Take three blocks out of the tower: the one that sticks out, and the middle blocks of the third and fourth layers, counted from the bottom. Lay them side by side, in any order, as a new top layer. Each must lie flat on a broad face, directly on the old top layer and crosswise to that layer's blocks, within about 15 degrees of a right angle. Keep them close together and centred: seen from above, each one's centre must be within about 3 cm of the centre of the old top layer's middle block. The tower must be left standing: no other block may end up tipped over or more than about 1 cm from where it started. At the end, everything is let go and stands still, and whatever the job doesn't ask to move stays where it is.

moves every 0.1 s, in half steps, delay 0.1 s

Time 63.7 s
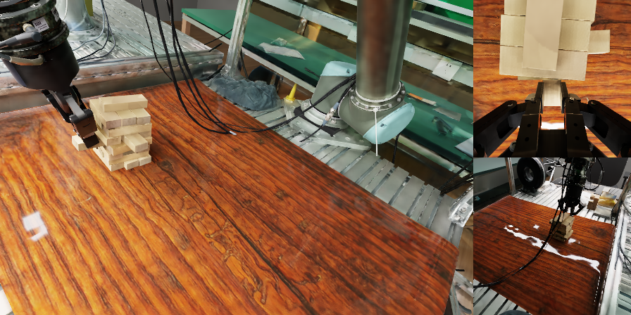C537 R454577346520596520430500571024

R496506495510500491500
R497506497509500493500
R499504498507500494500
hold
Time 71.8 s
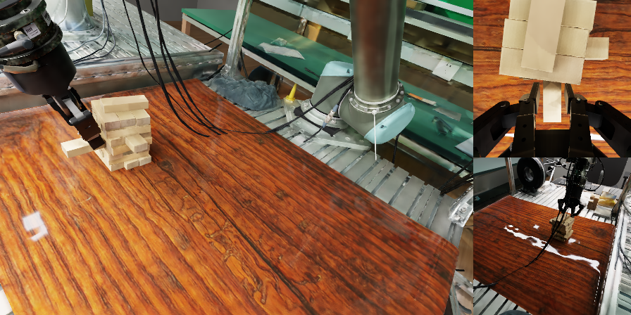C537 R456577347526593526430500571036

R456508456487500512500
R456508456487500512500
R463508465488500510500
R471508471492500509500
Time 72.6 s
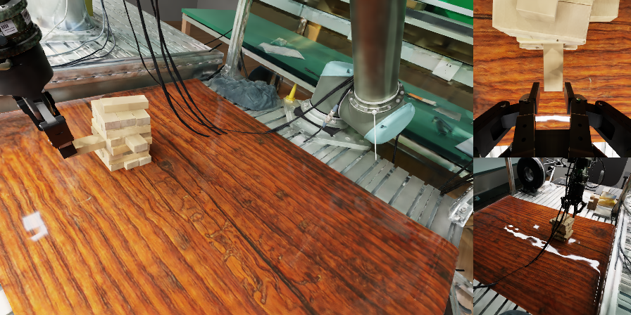C537 R447578339517597518430499571036

R501506496
R501506498
R501506498
R499504498
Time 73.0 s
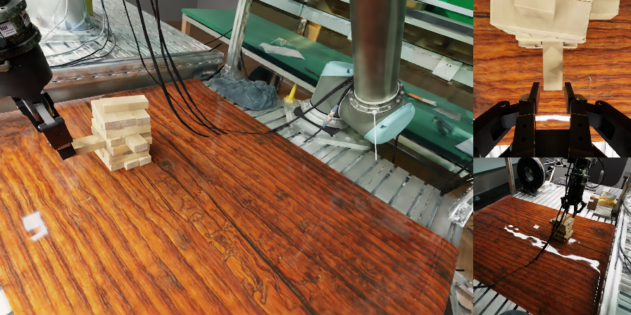C537 R447578339517597518430499571036

hold
hold
hold
hold
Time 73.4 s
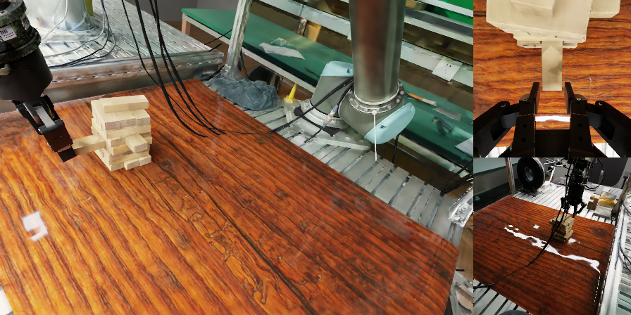C537 R447579339517597518430499571036

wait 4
R501500502500500500488
R500498500500500500488
R500500500500500500488
hold
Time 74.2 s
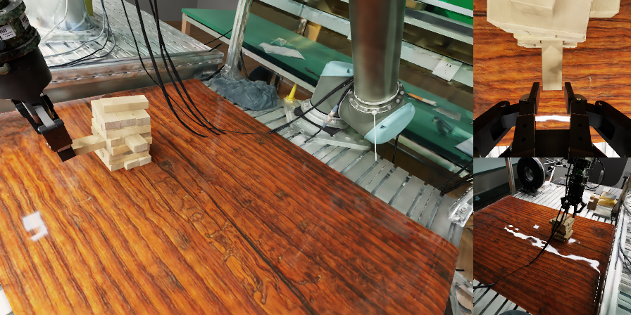C537 R447579339517597518430499571033

R500498500498500501493
R500496500497500503500
R500492500492500509500
R498490501487500512500
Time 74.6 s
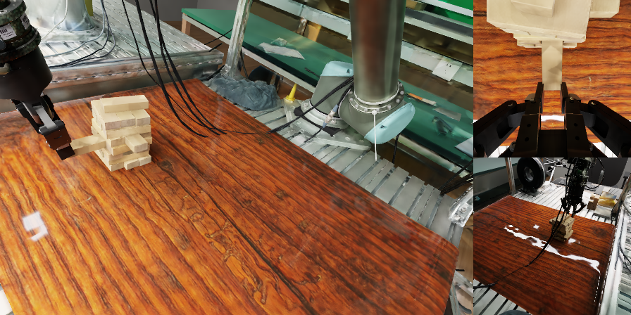C537 R447579339517597517430500571024

R498488501482500518500
R498486501481500520500
R498486501479500521500
R500486500479500523500
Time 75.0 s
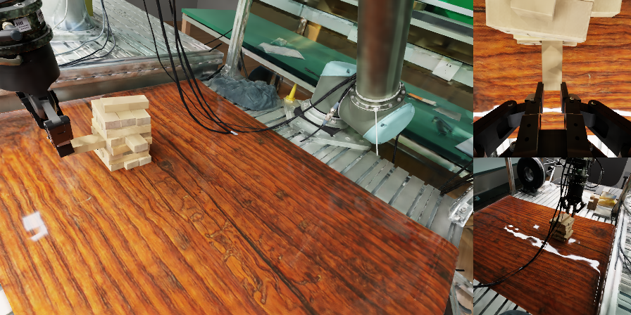C537 R447577338511599511430500571024

R500486500481500520500
R500488500482500518500
R498492499487500512500
R497494497490500509500
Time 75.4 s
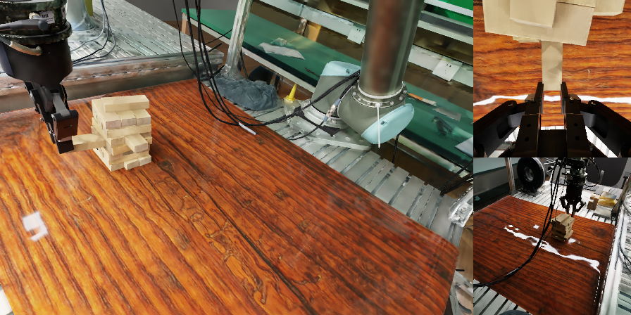C537 R447576338502600503430500571024

R492496494493500506500
R489496491493500506500
R486498487495500505500
R483496484495500505500
